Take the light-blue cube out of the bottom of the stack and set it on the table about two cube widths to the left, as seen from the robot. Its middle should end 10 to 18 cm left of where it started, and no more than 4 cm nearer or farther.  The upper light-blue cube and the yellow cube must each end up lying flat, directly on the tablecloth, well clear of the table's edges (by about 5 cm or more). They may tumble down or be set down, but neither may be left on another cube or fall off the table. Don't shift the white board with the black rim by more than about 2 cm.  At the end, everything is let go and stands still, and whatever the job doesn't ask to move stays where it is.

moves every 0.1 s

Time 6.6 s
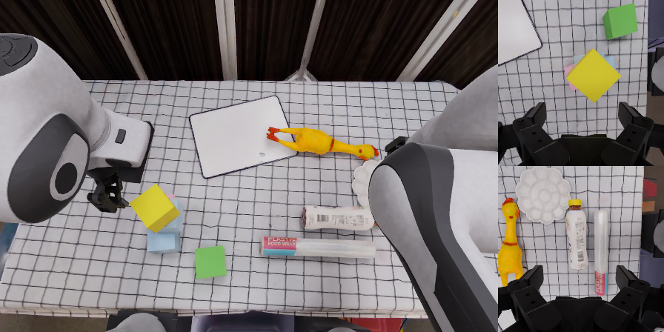C569 R571635287500600500492500400085e564552169 L450639294500600497489497401085e439551178

L502506498502507500500
L504511495504514500500
L505515493503516499500
L504513494501516499500
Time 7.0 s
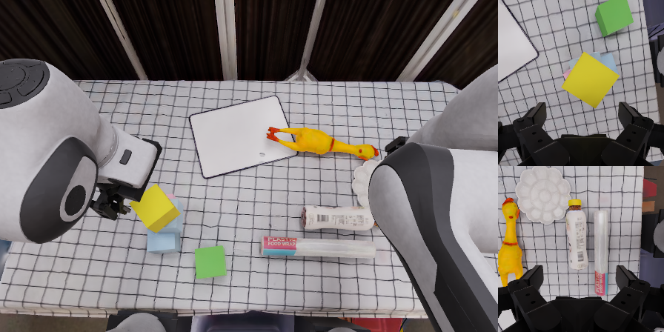C569 R571635287500600500492500400085e564552169 L452643291500600500470500405085e437553175

L503511497500517500500
L504511497500517501500
L504512495500516500500
L503511496500516500500
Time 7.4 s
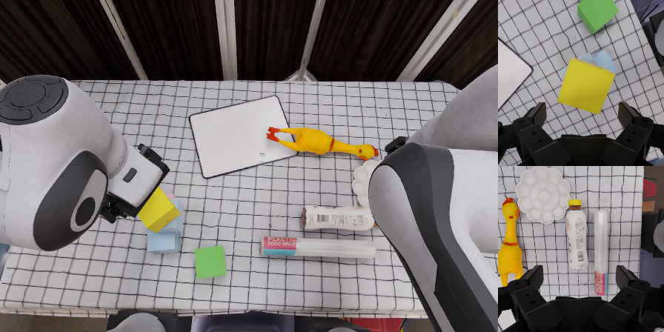C569 R571635287500600500492500400085e564552169 L454648290499600500447499415085e434553176

L503511496500516500500
L503509496501514500500
L502507497501510499500
L501506497500508499500
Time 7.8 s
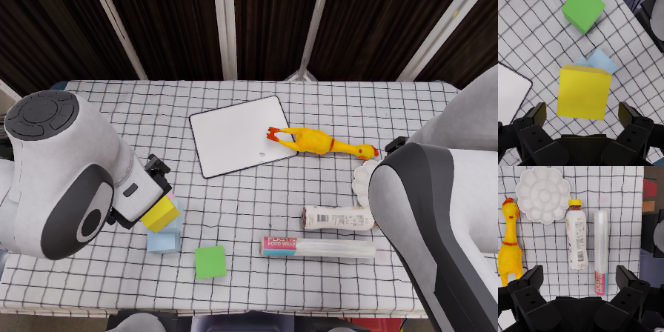C569 R571635287500600500492500400085e564552169 L455651288499600501433500425085e431553175

L502506498500507500500
L503507498500507500500
L502507498500508500500
L501505499500505500500
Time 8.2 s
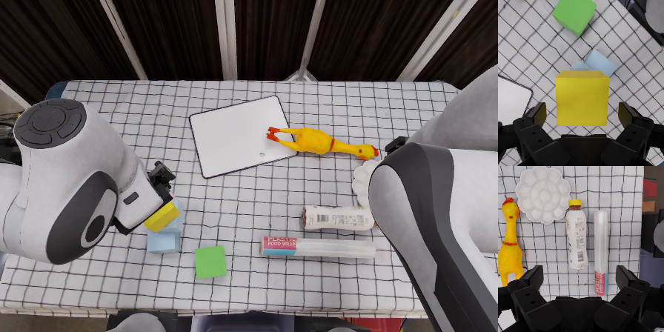C569 R571635287500600500492500400085e564552169 L456654287499600500425500434085e430553176

L500502501
hold
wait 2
L500509500
L499517500
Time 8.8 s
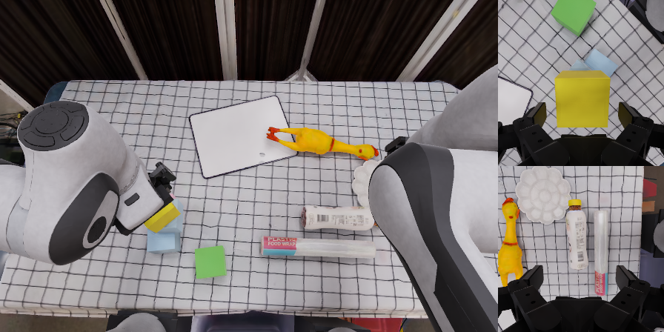C569 R571635287500600500492500400085e564552169 L456656287499600500424500435085e430553177

L499523500
L500522501
L500516501
L500513500
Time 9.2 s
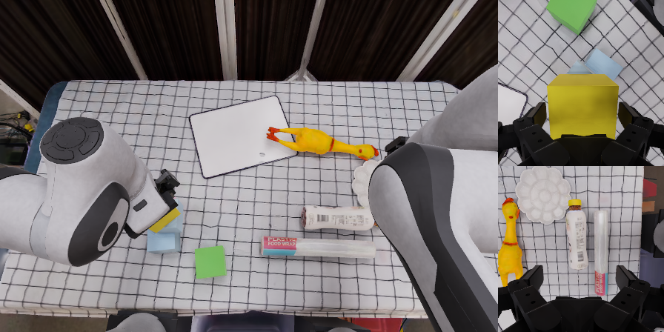C569 R571635287500600500492500400085e564552169 L456664287499600500424500435085e431550181

L499507500501501500460
L499505500500501500460
L500502500500500500460
L500501501500500500460
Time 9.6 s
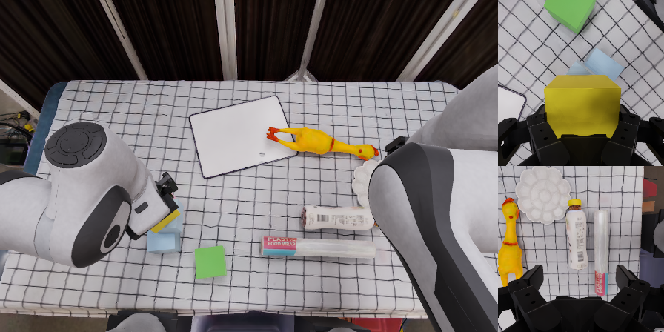C569 R571635287500600500492500400085e564552169 L455666287499600501424500435066e431550183

L500490506500500500460
L499480511500501500460
L497478522500505500460
L495484530499509500460
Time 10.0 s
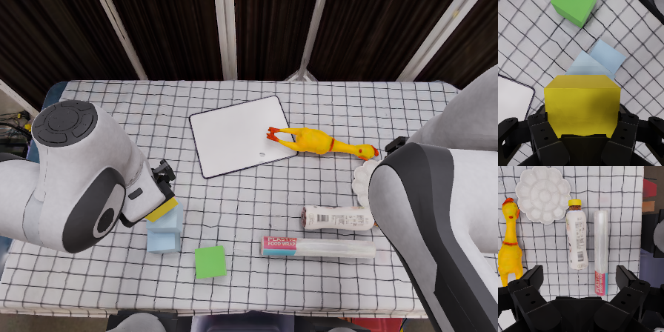C569 R571635287500600500492500400085e564552169 L455659293499600502421500439064e432549185

L495492531499509500490
L496497534499510500490
L497500533500511500490
L495504534500511500490
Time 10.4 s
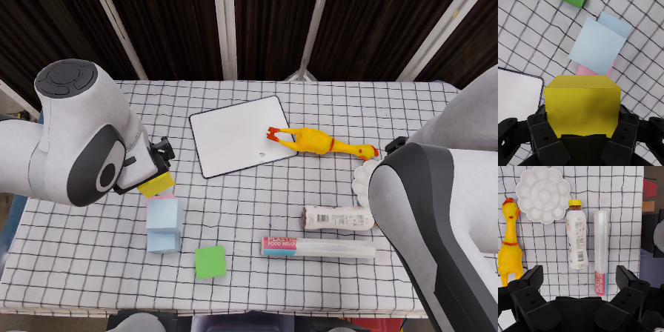C569 R571635287500600500492500400085e564552169 L453658307499600501412500452065e434545200

L496510534500512500490
L496514532500513499490
L497516528499511499490
L498522523500511499490
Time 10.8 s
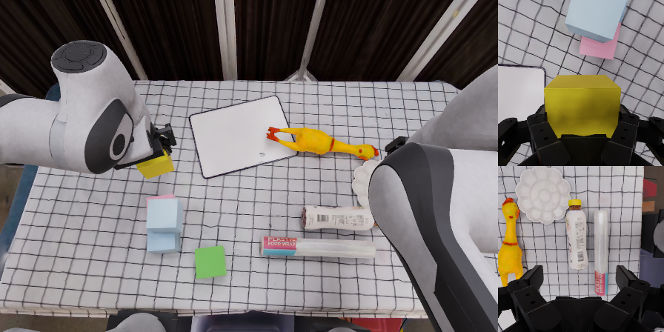C569 R571635287500600500492500400085e564552169 L451664319499600501405499468065e438544216

L500526518500512500490
L500529514500511499490
L500530510500510499490
L500526506500509499490
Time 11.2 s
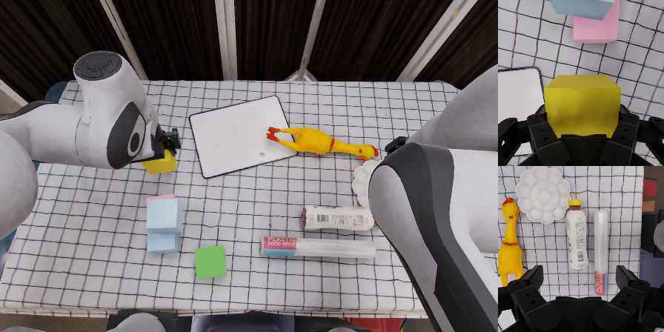C569 R571635287500600500492500400085e564552169 L450677324499600501401499484065e442545228

L500525501500507500490
L501520502500506499490
L501512502501504499490
L501510501500503499490
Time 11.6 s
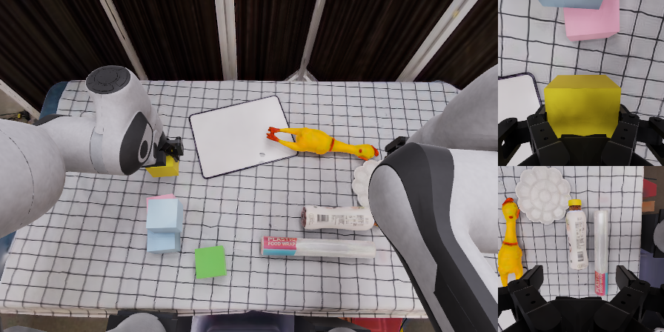C569 R571635287500600500492500400085e564552169 L450684324500600501400500492065e444547235

L501509500500503500490
L501510500
L501508501501502499490
L501506500
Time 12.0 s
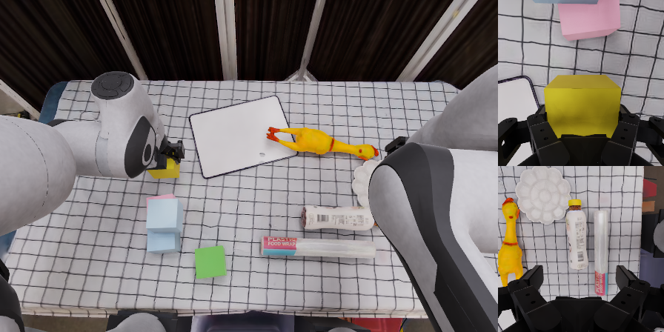C569 R571635287500600500492500400085e564552169 L450688324500600501400500495065e446548238

L501506500500502499490
L501507500
L501505501500501500490
L500502501
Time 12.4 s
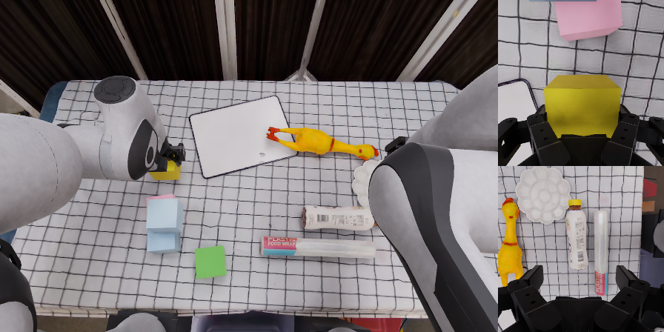C569 R571635287500600500492500400085e564552169 L450690324500600501400500497065e446548240

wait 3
L500503501
L501506500
L501508500
L501508501
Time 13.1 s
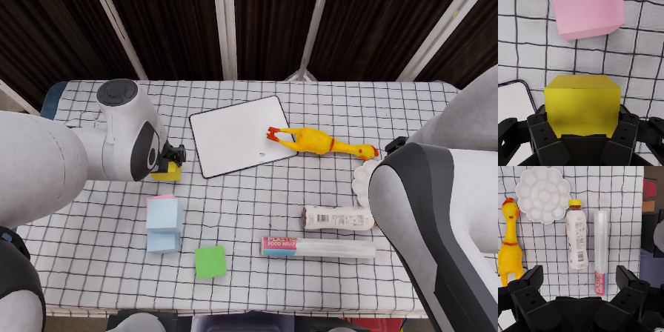C569 R571635287500600500492500400085e564552169 L450692324499600501400499497065e447549241

L500507501
L500507501
L501508500
L501508500
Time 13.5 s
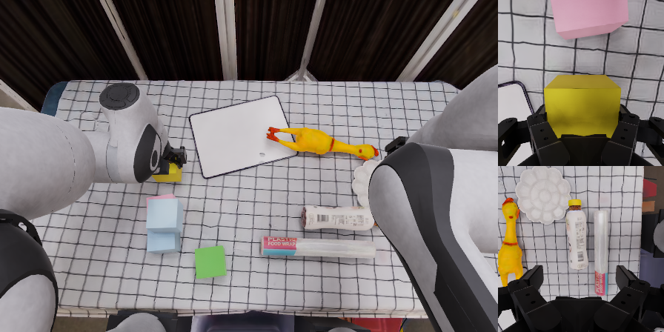C569 R571635287500600500492500400085e564552169 L450695324499600501400499497065e448550244

L500508501
L500507501
L501507501
L501507500
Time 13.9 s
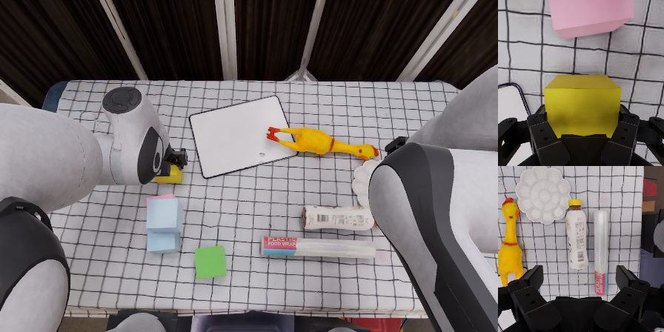C569 R571635287500600500492500400085e564552169 L450698324499600501400500497065e449551246

L501508501
L500505501
L501503501500500500520
L501502500500500500520
